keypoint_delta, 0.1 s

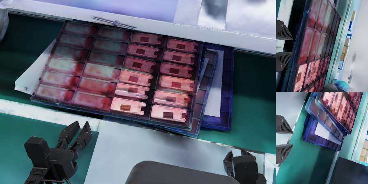R 272 891 389, 7 55 83, 98 -21 5, 24. L -163 895 482, 27 34 90, 95 -24 -20, 27. Camera 990, 0 83 56, 100 0 0

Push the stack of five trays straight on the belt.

R472514511520494501472501502 L486502508467509507519499494
